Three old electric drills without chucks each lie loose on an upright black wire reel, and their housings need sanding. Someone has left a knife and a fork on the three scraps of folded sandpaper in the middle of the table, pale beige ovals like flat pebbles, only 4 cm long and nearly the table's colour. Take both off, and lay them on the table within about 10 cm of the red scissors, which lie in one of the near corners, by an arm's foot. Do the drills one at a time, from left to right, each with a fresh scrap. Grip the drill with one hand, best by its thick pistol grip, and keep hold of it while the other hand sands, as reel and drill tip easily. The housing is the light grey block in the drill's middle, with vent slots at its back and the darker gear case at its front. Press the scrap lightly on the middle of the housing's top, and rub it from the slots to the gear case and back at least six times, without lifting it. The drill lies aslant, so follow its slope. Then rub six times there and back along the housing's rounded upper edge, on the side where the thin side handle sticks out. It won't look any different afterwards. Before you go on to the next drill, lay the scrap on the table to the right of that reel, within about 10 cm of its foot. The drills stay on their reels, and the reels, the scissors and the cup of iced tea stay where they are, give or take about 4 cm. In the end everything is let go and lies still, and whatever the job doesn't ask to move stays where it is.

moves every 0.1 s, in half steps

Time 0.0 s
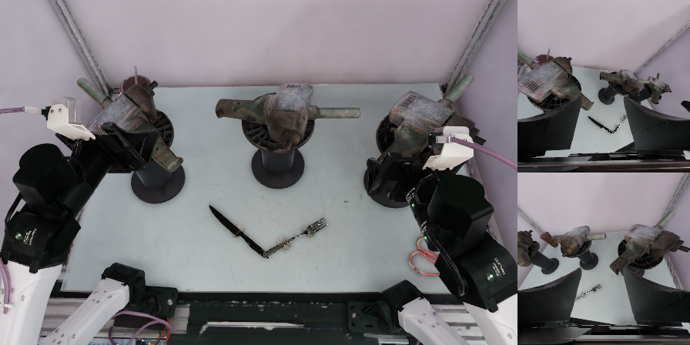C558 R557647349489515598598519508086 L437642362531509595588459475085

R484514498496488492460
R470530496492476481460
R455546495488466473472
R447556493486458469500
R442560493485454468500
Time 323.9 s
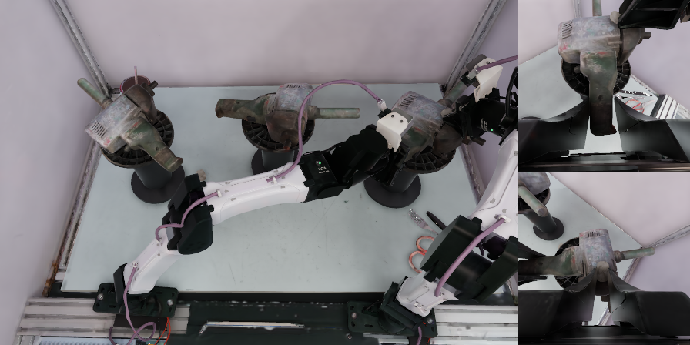C558 R596661387457544579581479555024 L570682371575532557564487424047

R489524514491498498490
R484524520491496495490
R481524524492496494490
R489524524492498494490
R495524526493498492490
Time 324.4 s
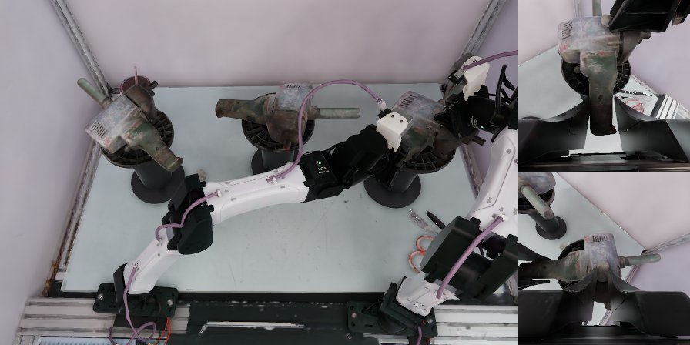C558 R592662389455547576578478559024 L570682371575532557564487424047

R496524530493498492490
R497524533495496491490
R497520536496496489490
R497520536496496489490
R496520538496498489490
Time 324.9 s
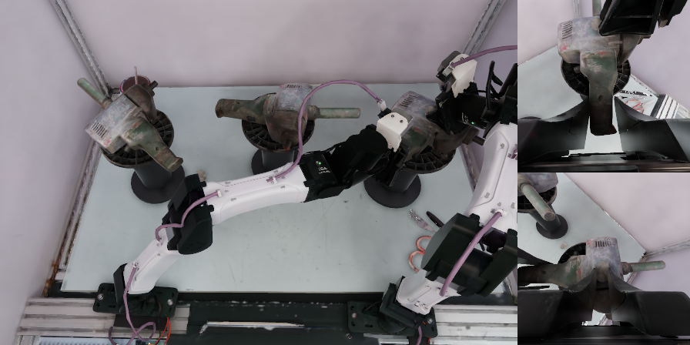C558 R589663391454549574576478561024 L570682371575532557564487424047

R497520536494498488490
R497522539494498488490
R497522539494498488490
R499522537491500488490
R497522536491500488490
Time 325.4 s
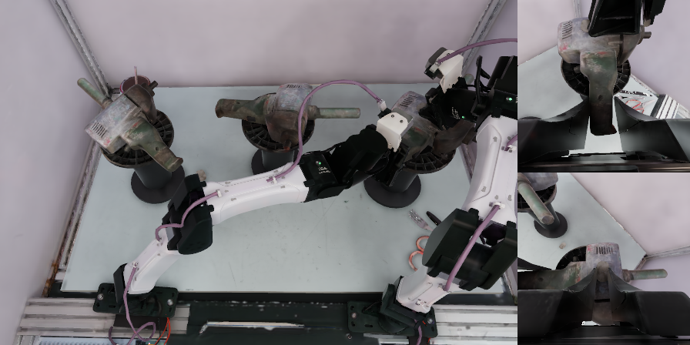C558 R586664395454552572573476564024 L570682371575532557564487424047

R499522537491500488490
R497524533491500488490
R497524533491500488490
R494526533489500489490
R494526533489498489490
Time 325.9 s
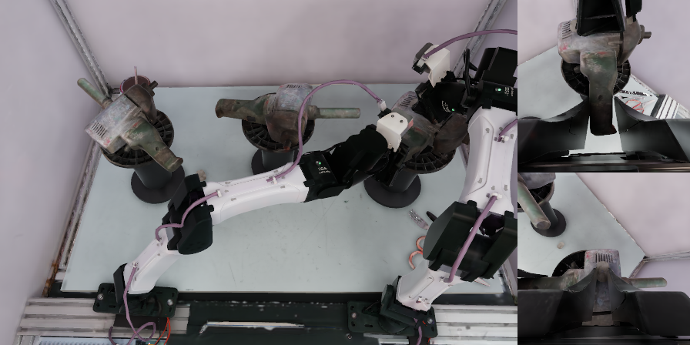C558 R582666400455556570570474566024 L570682371575532557564487424047

R495526532489500489490
R500524526492500491490
R510520513495502493490
R519518505497504498490
R524516499498504499490
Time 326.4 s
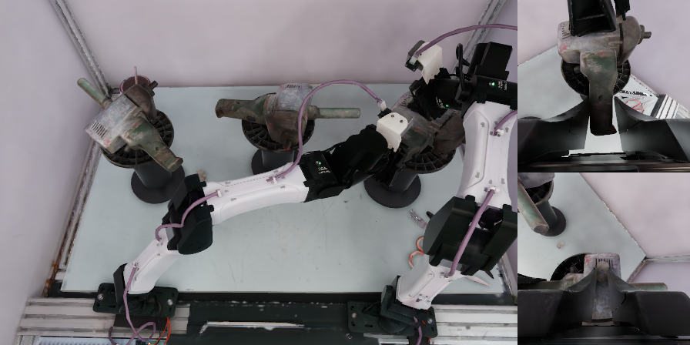C558 R581666401455558568569474567024 L570682371575532557564487424047

R526514493499504502490
R530512488500506503490
R534510483500508503490
R536510480502508501490
R538510481502510501490
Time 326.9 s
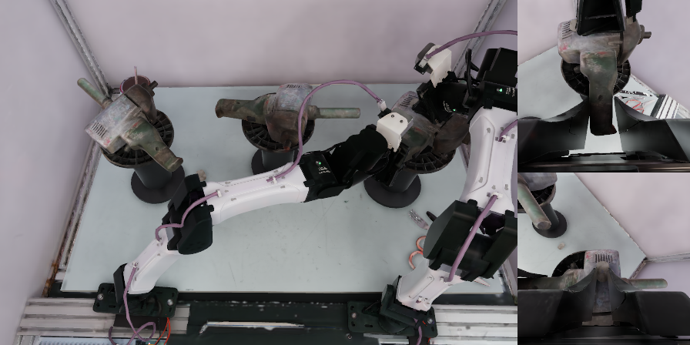C558 R583665399453554570571475566024 L570682371575532557564487424047

R535512482502508501490
R534512483500508503490
R534512483500508503490
R534512483500508503490
R530514488497508500490
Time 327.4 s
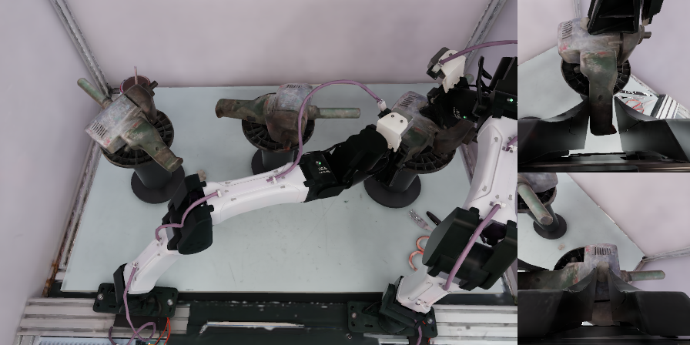C558 R586664396453549573573475564024 L570682371575532557564487424047

R530514488496508502490
R530514488494510501490
R532514482495510503490
R533512478495512503490
R533514478493512505490
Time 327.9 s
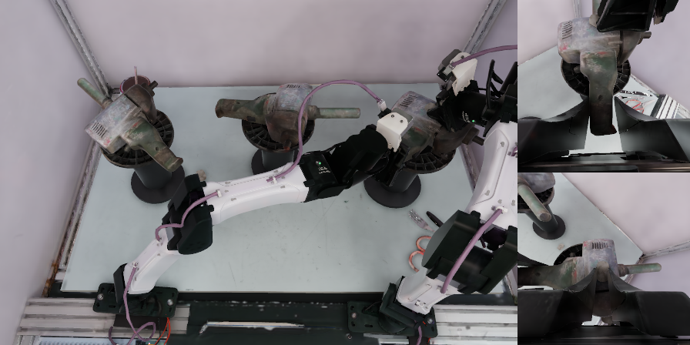C558 R589663393454547575575475561024 L570682371575532557564487424047

R530514478492512507490
R527514478492510507490
R526514477491510508490
R524514476491510508490
R524514476491510508490
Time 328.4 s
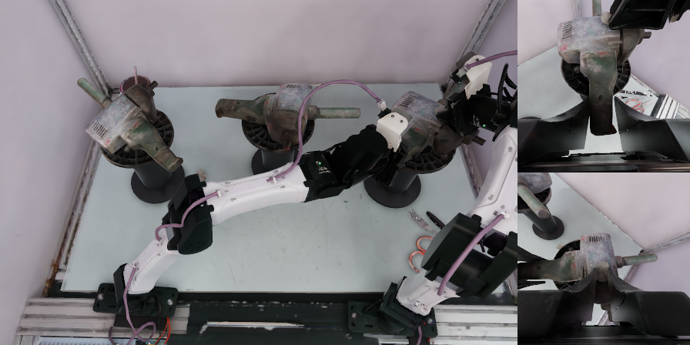C558 R594662390456546578579478558024 L570682371575532557564487424047

R524514476493510509490
R523514477493510509490
R511516489492506507490
R500520500490502503490
R490522510491498498490
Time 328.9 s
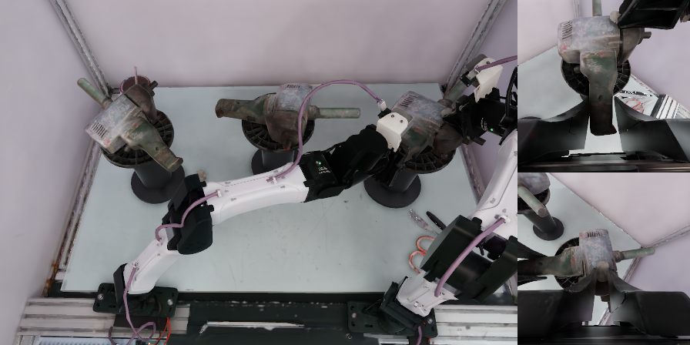C558 R596661387458544579581479555024 L570682371575532557564487424047

R489522514491498498490
R484524520491496495490
R483524522492496494490
R490524525492496494490
R493524528493498492490
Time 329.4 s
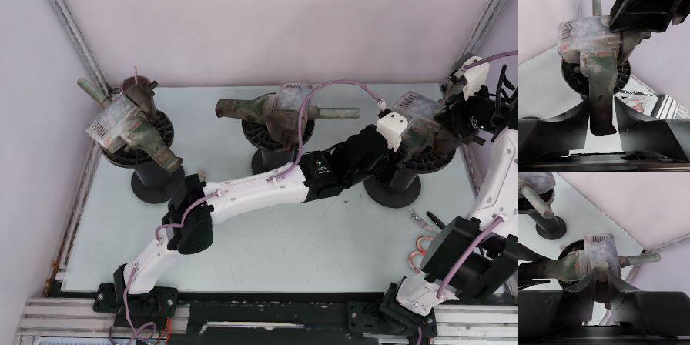C558 R592662389455547576578479559024 L570682371575532557564487424047

R496524530495498491490
R495520532496496489490
R496520535496496489490
R497518536497496490490
R497520539496496489490
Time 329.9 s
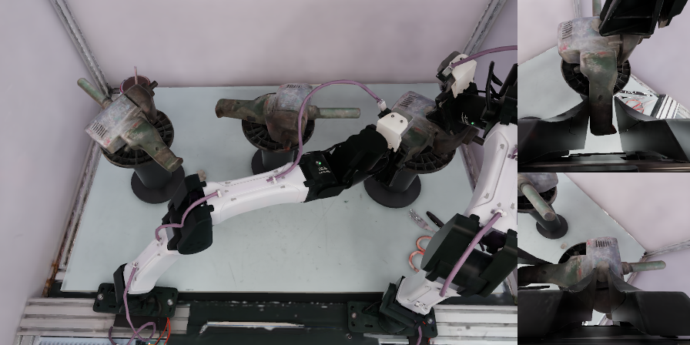C558 R588663392454549574576478562024 L570682371575532557564487424047

R497520539494498488490
R497520539494498488490
R499522537493500487490
R497522536493500487490
R497522536493500487490
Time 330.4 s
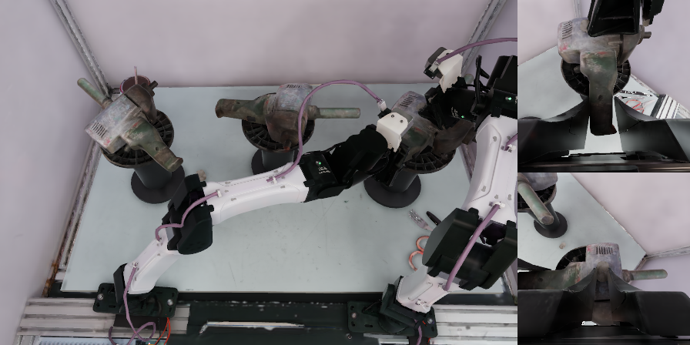C558 R585664396454552572573476564024 L570682371575532557564487424047

R497522536491500488490
R498524534491500488490
R498524534490500490490
R497524533490500490490
R495526532489500489490
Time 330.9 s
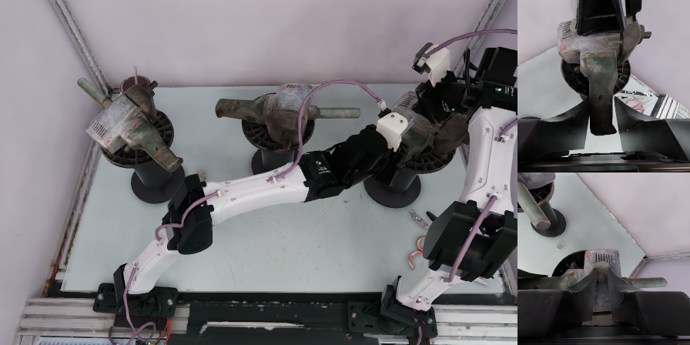C558 R582665400455556570571474566024 L570682371575532557564487424047

R494526533489498489490
R499524527490500490490
R509522515494502495490
R519518502497504498490
R524516496498504499490
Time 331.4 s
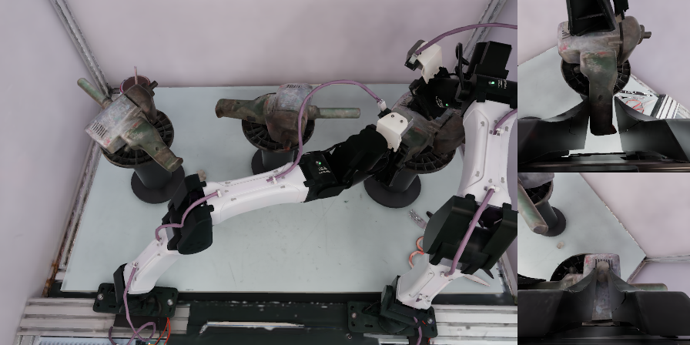C558 R581666402455558568569474567024 L570682371575532557564487424047

R526514490502504501490
R530512485502506501490
R535510482500508503490
R536510480499510502490
R535512482500508503490
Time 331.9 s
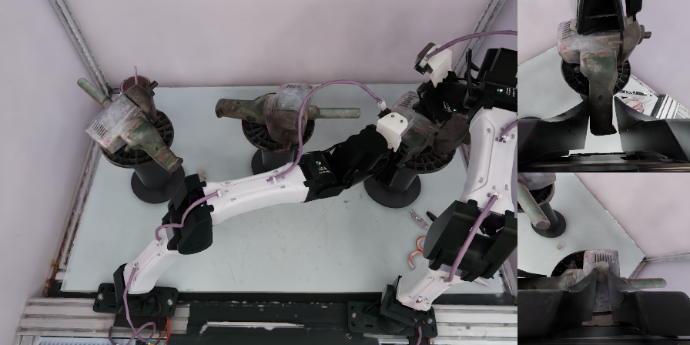C558 R583665399454554571571474566024 L570682371575532557564487424047

R533512480500508503490
R533512480500508503490
R533512480499508504490
R535512482498508503490
R529514490497506500490
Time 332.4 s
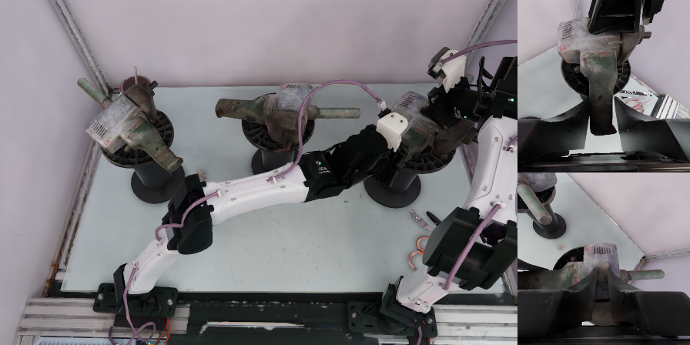C558 R587664396453549573573475563024 L570682371575532557564487424047

R527514488496508502490
R525514484496508502490
R530514481495510503490
R533512478495512503490
R532514479493512505490
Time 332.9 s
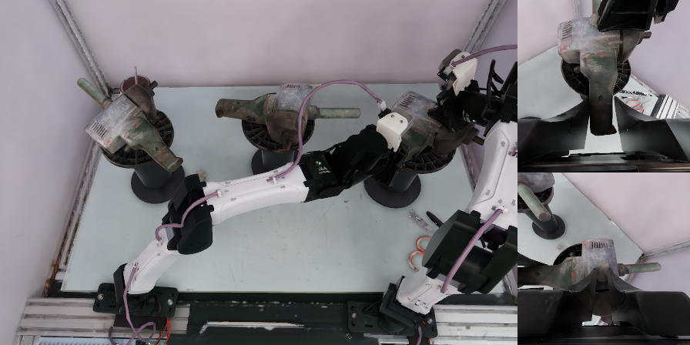C558 R590663393454547575575475561024 L570682371575532557564487424047

R527514478492510507490
R527514478492510507490
R526514477493510509490
R526514477491510508490
R525514474491510508490
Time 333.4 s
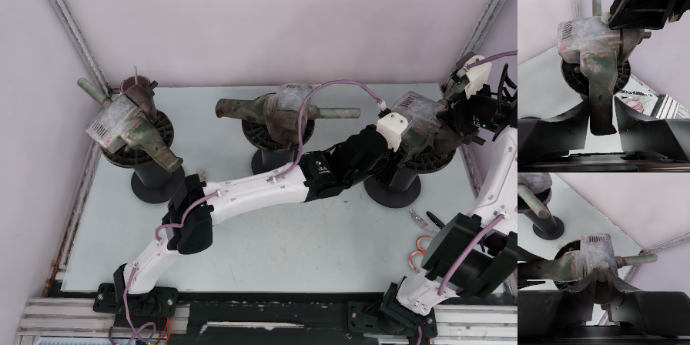C558 R594662390456545577578477558024 L570682371575532557564487424047

R524514476491510508490
R524514476491510508490
R513516487491508505490
R501518498492504501490
R491522508493500499490
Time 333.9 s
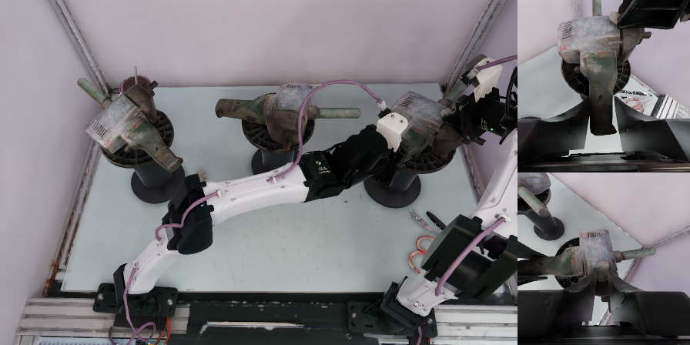C558 R596661387457545579581480556024 L570682371575532557564487424047

R490522513492498497490
R485524519492498494490
R484524523492496494490
R490524525493498492490
R493522528493498492490
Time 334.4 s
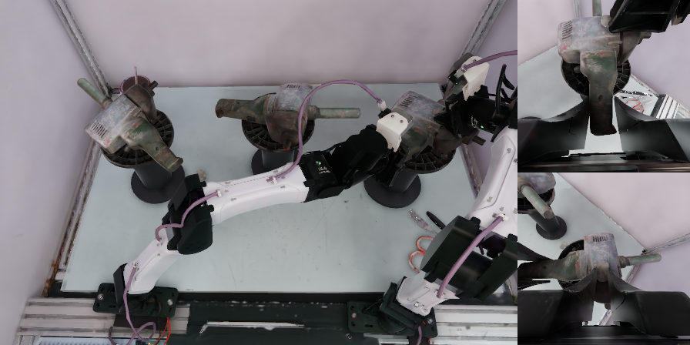C558 R592662389455547576578479559024 L570682371575532557564487424047

R496522530495498491490
R497522533496496492490
R498518534497496490490
R497518536497496490490
R496520538496496489490
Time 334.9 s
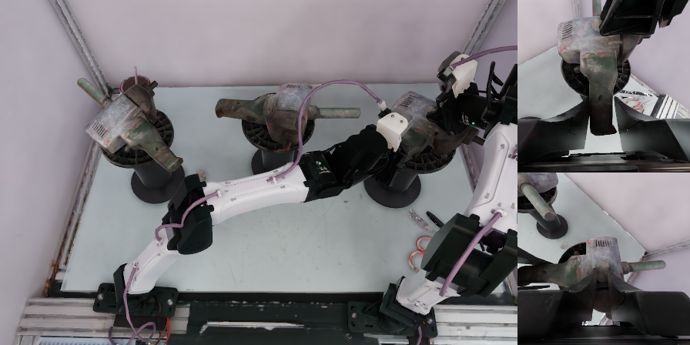C558 R589663391454549574576478561024 L570682371575532557564487424047

R497520539494498488490
R497520539494498488490
R497522539493500487490
R499522537493500487490
R499522537493500487490
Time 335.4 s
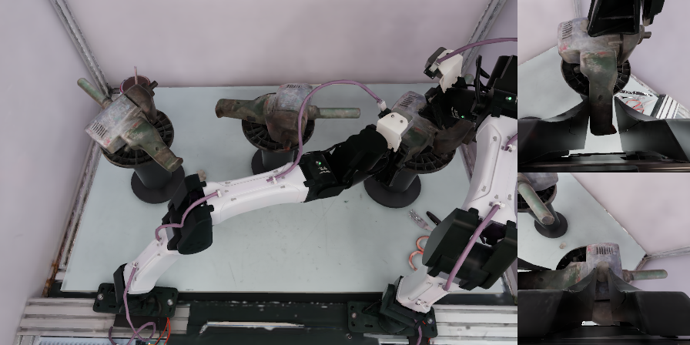C558 R585664396454552572573476564024 L570682371575532557564487424047

R499522537491500488490
R498524534491500488490
R496524535491500488490
R495526532490500490490
R494526533489498489490
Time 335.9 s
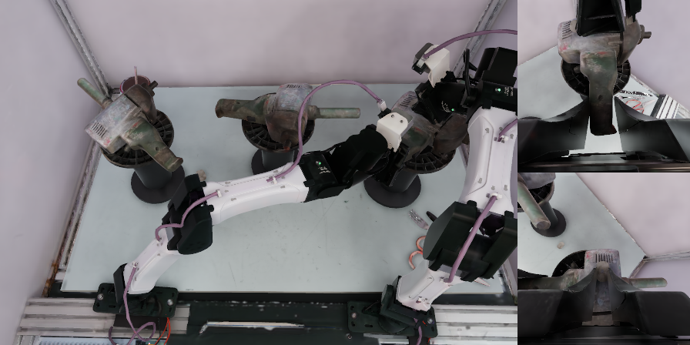C558 R582666400455556570570474566024 L570682371575532557564487424047

R495526532489500489490
R499524527490500490490
R503516515493502492490
R508506509494502495490
R509498507495502496490
